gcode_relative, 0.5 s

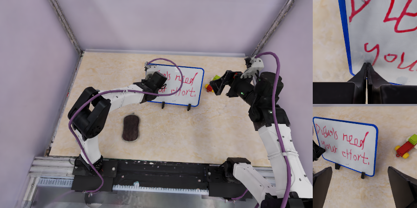R 321 -233 288, 87 39 -31, 30 -91 -30, 88. L 400 74 83, 74 8 -67, 9 -100 -3, 0. Camera -113 16 861, 49 2 -87, 5 -100 0

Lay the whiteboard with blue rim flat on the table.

T1 G91 G1 X43.9 Y-33.8 Z-55.2 A8.9 B8.1 C18.0 S88.0
T2 G91 G1 X45.0 Y-8.6 Z-0.6 A0.2 B-0.2 C0.1 S0.0
